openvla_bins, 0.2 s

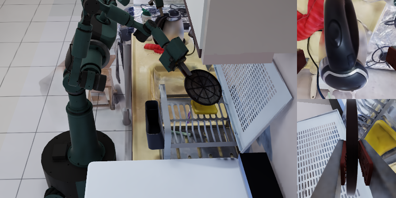R 165 -103 1555, 55 80 -24, -34 48 81, 11. L 69 -538 2247, 23 71 67, -24 -63 74, 85. Base. Head 20 49. Camera 1270, 0 -77 -64

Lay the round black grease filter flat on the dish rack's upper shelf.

137 175 91 126 171 150 0 128 128 128 128 128 128 255 128 128 128 128 128
